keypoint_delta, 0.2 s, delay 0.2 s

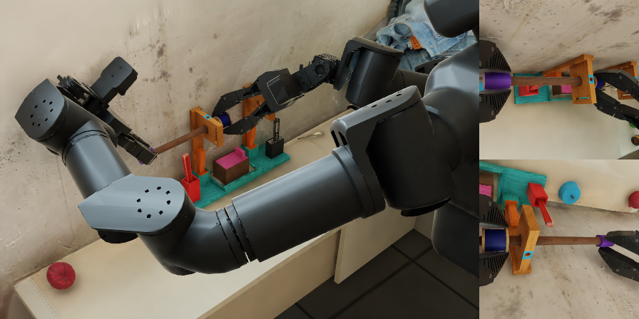R -36 725 1071, -78 61 12, -47 -70 53, 32. L -182 713 944, 37 78 50, 65 16 -74, 23. Camera 904, 0 61 79, 100 0 0

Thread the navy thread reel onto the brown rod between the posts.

R500500500492487510510515489 L501500501487497515514504485
